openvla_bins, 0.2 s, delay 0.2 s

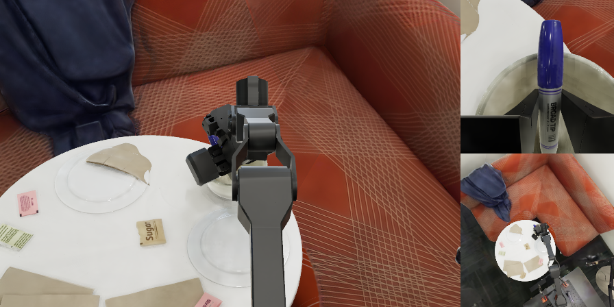R -10 16 1333, -28 25 93, 85 -38 36, 17. Camera 969, 1 -73 -68

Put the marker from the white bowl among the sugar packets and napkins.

125 105 103 128 128 128 17
